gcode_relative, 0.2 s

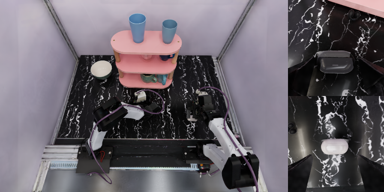R 220 -291 83, 56 -4 -82, -4 -100 2, 86. L 328 67 20, 85 35 -39, 36 -93 -4, 86. Camera -167 14 973, 50 1 -87, 1 -100 -1

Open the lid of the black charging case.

T1 G91 G1 X0.0 Y0.0 Z0.0 A0.0 B0.0 C0.0 S86.8
T2 G91 G1 X-0.1 Y0.2 Z1.9 A-1.7 B4.1 C-0.2 S86.8
